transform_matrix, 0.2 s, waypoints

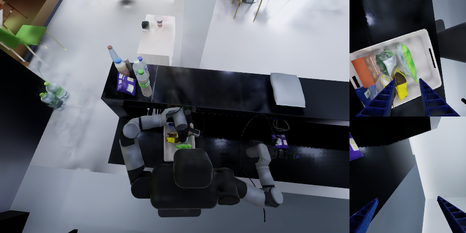R 157 -764 256, -1 -96 -27, -28 -26 93, 102. L 276 -36 261, -23 -23 -95, -95 28 16, 44. Camera 54 54 1281, 36 -2 -93, -1 -100 1
right matrix: 0.961 -0.277 -0.012 0.157 -0.086 -0.258 -0.962 -0.764 0.263 0.926 -0.272 0.256; gripper: 0.102
left matrix: -0.231 -0.946 -0.229 0.276 -0.930 0.284 -0.232 -0.036 0.284 0.160 -0.945 0.261; gripper: 0.044

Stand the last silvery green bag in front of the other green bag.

done
